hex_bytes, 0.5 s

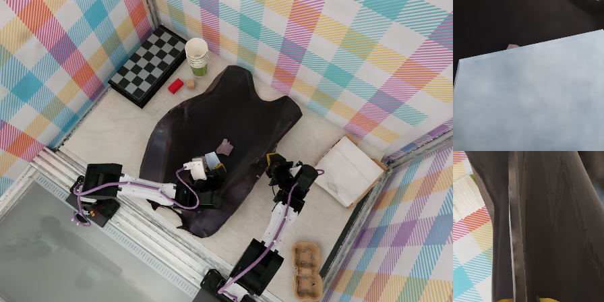R 151 1128 322, -40 41 82, -18 84 -51, 8. L -46 1180 302, 35 46 82, 86 -51 -9, 56. Camera 1293, 0 96 29, 100 0 0

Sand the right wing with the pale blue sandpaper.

800800800800800800FFF86E93875572A7DF76CD23
